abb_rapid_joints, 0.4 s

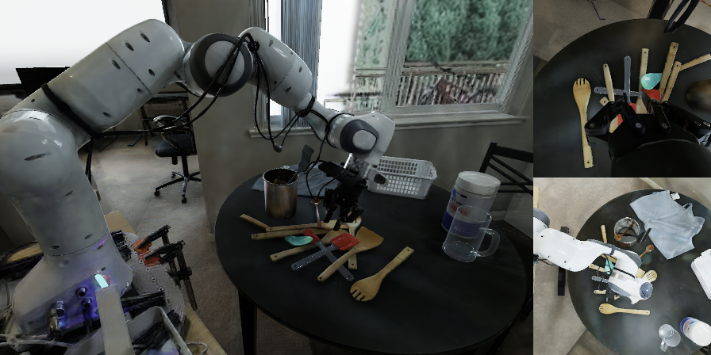R joints -10 58 -11 -71 9 104 -12, 599 -197 118, -40 11 -91, 18 98 4, 39. Camera 11 -570 621, 58 67 -45, 75 -66 -2
MoveAbsJ [-9.9,58.5,-11.4,-71.3,9.4,104.2,-11.8], vmax, fine, tool0;
g_MoveTo 39.1;

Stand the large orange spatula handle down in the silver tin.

MoveAbsJ [-10.5,66.3,-11.8,-59.7,8.5,97.6,-9.1], vmax, fine, tool0;
g_MoveTo 38.3;
